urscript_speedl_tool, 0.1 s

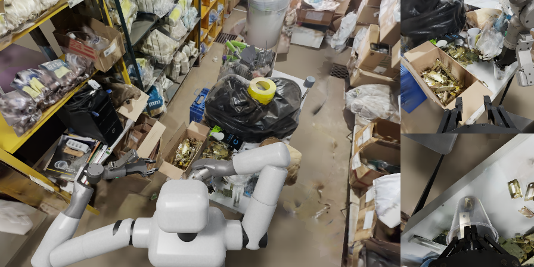R 70 1141 404, 16 98 8, -48 1 88, 1. L -197 954 446, 85 40 34, 37 0 -93, 35. Camera 1199, 1 84 55, 100 -2 0

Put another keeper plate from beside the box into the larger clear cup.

speedl(in_tool([0.000, 0.014, 0.002, -0.09, 0.00, 0.01]), a=5) # right
rq_move(206) # right
speedl(in_tool([0.000, 0.000, 0.000, 0.00, 0.00, 0.00]), a=5) # left
rq_move(128) # left
